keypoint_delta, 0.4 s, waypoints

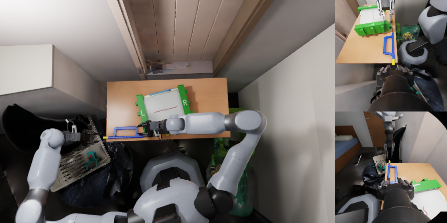R -178 1280 68, -73 68 -4, -7 -1 100, 34. L -406 1323 26, 50 87 2, 5 0 -100, 34. Camera 1363, 0 99 14, 100 0 0

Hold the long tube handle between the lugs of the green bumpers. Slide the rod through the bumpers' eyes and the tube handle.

R454549462489489500494491509 L502500501499500496499500505
